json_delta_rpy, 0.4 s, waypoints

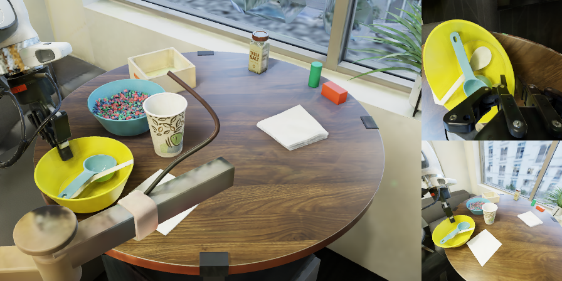R 415 116 52, 0 -40 -91, -1 91 -40, 22. Camera 145 -543 583, 57 55 -61, 70 -72 0

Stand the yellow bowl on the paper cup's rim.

{"arm": {"position": {"x": -1.5, "y": 0.3, "z": 2.0}, "rotation": {"roll": -0.1, "pitch": -0.2, "yaw": 0.1}, "grip": 0.00}}
